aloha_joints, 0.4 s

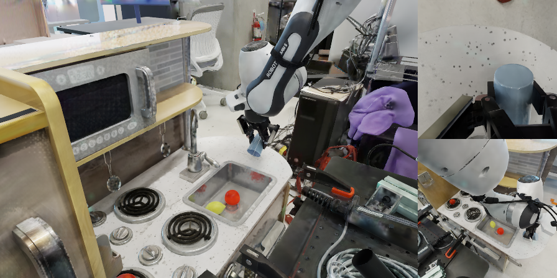R joints -28 63 -2 -87 -28 156 -94, 600 -364 51, 1 -28 -96, -100 -3 0, 43. Camera 223 405 524, 53 -70 -48, -80 -61 0
[-0.482, 1.095, -0.043, -1.521, -0.491, 2.725, -1.648, 0.49]

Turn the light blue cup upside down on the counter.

[-0.021, 1.105, -0.480, -1.686, -0.703, 2.857, -1.127, 0.04]
